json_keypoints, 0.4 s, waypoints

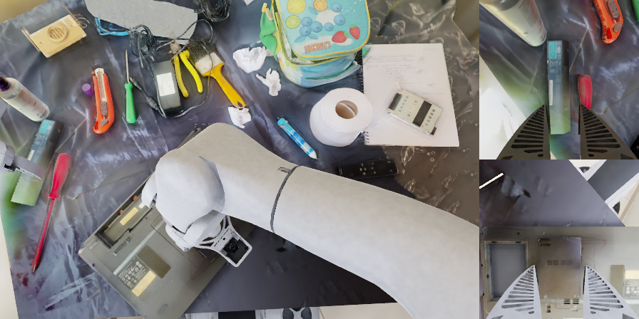R 444 72 65, 1 2 -100, -74 67 1, 86. L 573 449 58, -1 0 -100, -24 -97 0, 56. Camera 378 29 781, 28 -5 -96, -3 -100 4
{"right": {"points": [442.8, 70.0, 185.3, 483.2, 36.5, 65.0, 404.4, 107.8, 65.6]}, "left": {"points": [574.8, 448.7, 177.6, 564.2, 411.4, 57.8, 582.5, 485.6, 57.5]}}

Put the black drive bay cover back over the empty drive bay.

{"right": {"points": [443.2, 70.0, 175.5, 484.3, 36.8, 55.0, 404.3, 109.1, 56.0]}, "left": {"points": [574.7, 448.5, 177.6, 564.1, 410.8, 57.8, 582.6, 485.7, 57.5]}}
